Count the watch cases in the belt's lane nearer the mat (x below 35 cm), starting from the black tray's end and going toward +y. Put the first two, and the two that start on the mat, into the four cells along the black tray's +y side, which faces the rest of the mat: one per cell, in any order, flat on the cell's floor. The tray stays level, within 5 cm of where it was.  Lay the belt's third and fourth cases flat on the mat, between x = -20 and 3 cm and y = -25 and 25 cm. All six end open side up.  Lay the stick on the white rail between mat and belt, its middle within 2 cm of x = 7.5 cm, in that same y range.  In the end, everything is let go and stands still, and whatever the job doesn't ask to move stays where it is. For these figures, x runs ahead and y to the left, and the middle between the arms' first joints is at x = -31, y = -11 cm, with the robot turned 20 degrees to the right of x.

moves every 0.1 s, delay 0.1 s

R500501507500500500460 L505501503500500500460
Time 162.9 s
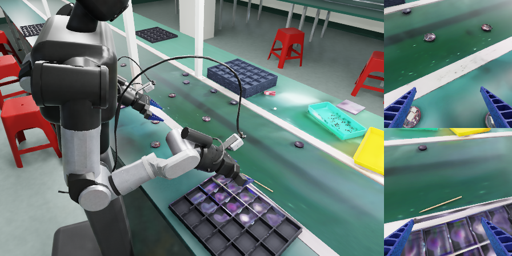C537 R551673415576556533543496410104e438641371 L470675509582556513517499401103e352616487

R499502513500500500460 L511502506500500500460
R498504526500498501468e511500500 L521503510500500502468
R498505533500498502488e517500499 L527504513499500504487
R498506536498496503500 L531502515499500504500e530528529
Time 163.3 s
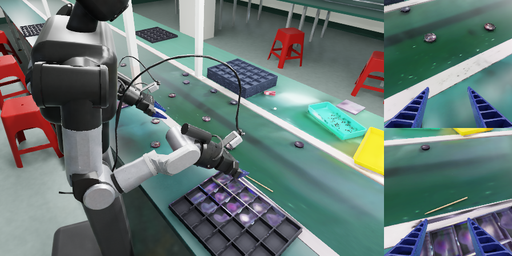C537 R550675423575557533543496410059e440641374 L477677512580559512516499401060e358622491

R498506537499496504500 L531504515500500504500e532525532
R499505536499497503500 L531504515500501505500
R498506535499497503500e523498504 L530504515499501505500
R497507536499496503500e527497500 L531503516500501505500
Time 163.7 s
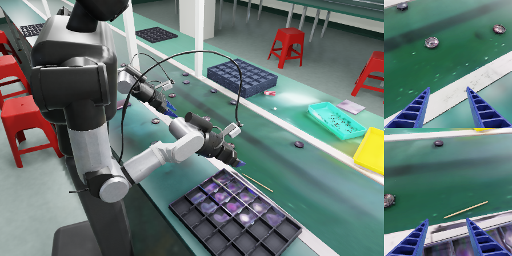C537 R549677438570561536547497412059e447641379 L489679518575565511516498401059e372632502

R499507534497496503500 L530505516500500505500
R498507536498496503500 L530505515500500505500
R498506536499497503500e525495511 L529506515499500505500
R498508534499497504500e528493508 L529505515499501505500
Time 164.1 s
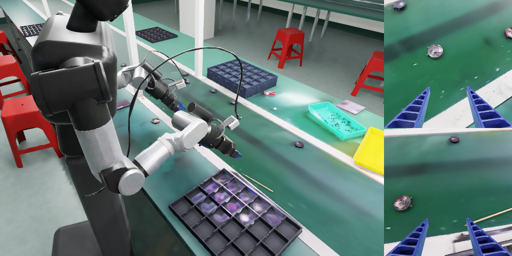C537 R548680452566565537551498414059e456640383 L501682524570571510515499401059e388637511

R499507534497495503500 L528506515500501506500
R498508534498496504500 L527506514500500507500
R497508535498496504500e526489516 L527507513499500508500
R498509532497495505500e531486513 L526507514499501509500
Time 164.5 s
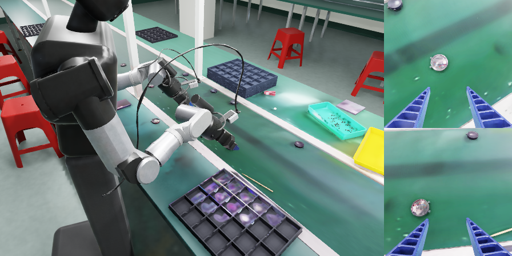C537 R548683464561569539555498417059e464638389 L510684528564577509515499401059e402637517

R499508527496494504500 L522506513499501508500
R500506520498496503500 L517504510500500506500
R498506517498496504500e521487507 L513505507500500507500
R499506514497496504500e525484505 L511505506499501508500
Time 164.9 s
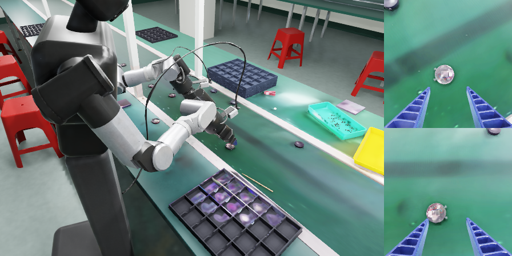C537 R546687475552575540561500421059e474632395 L518687533554584507514500401059e418634521

R502503511497496503500 L510504505499501507500
R500503509498497503500 L508503505500500506500
R500502507 L505502503500500504500
R500503506499499501500e514489500 L504502502500500503500
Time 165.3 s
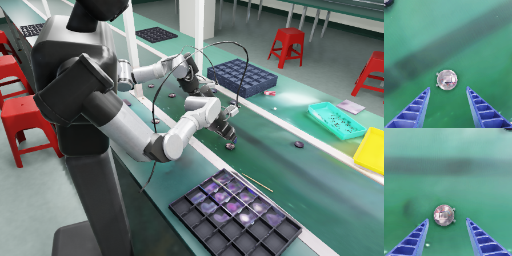C537 R547689478548578540565499424059e481628397 L522688535547588506514500401059e427631523

R500504505499498502500e517487499 L503504502500501504500
R502503503498497501500 L504504502499501504500
R500504505499498502500 L504504502499500504500
R500504504499498502500 L503504502500500503500
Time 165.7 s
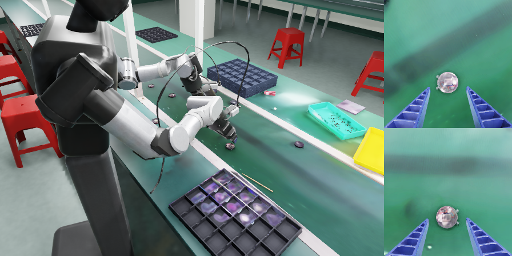C537 R546690480544580540567500425059e485624397 L523690535542591505513500401059e431629523

R500501503e508493501 L502502501
Re507494499
hold
hold
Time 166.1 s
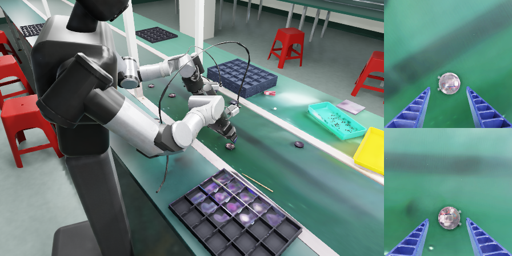C537 R546691480543581540568500426059e486623398 L523691536541591505513500401059e433629523

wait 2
R503507499 L500507499
R506513498 L500514498
R503516498 L499517498
R500516500 L498517499
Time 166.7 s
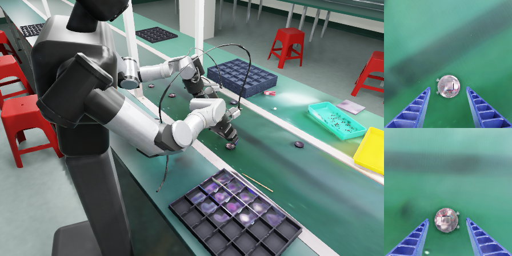C537 R548695480543581540567500426059e486622399 L524694535541591505512500401059e433629522

R499514500e504496502 L498515500
R499512499e506495501 L497513499
R501507499 L497509499
R500505500 L498506499
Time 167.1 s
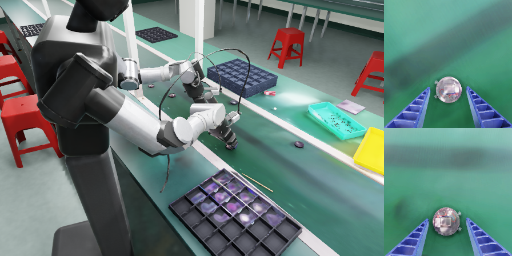C537 R548699480543581540567500426059e487622400 L524698535541591505513500401059e433629521

R500502500500500500470 L499504500500500501470
R499500500500500500470 L499502500500500501470
R499500500500500500483 L500500499500500500482
R500500500500500500488 L500500499500500500489
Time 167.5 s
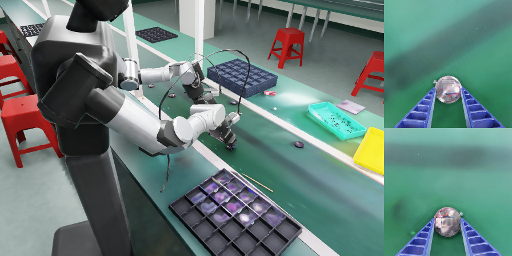C537 R548700480543581540567500426042e487622400 L524700536540591505513500401041e433630521

R500500500500500500488 L500500499500500500489
R500501500500500500488 L499501499500500500489
R500495500 L499493499
R500489500 L499486499
R498482493500502500490e509495485 L495481490
R496478486500503500490e510496477 L489480482
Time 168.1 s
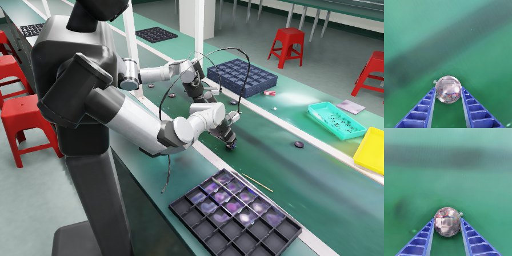C537 R548696478544581539566501425042e488621397 L523695533540591505513500401041e432630521

R494481480499505500490 L485485474
R492486477500508501490 L484489470
R492490473500509501490 L482493468
R493491472500510500490 L483493469
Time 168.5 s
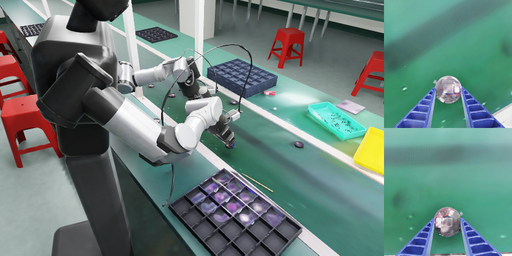C537 R545690468547582533558500418042e489622388 L516690522540591506513500401041e426634518

R492493472500510501490 L482495468
R492494472500510501490 L482496468
R493495471500510501490 L482497468
R492496472500509501490 L483497468e489504496
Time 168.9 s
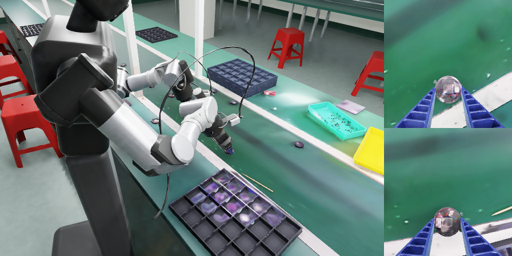C537 R542688456550583525545500411042e487624380 L509688509540591506513500401041e421637514

R493496473500510501490 L482498468e490502499
R493497475500510501490 L481499470
R494498476500510501490 L481500470
R495499476500511501490 L482500467
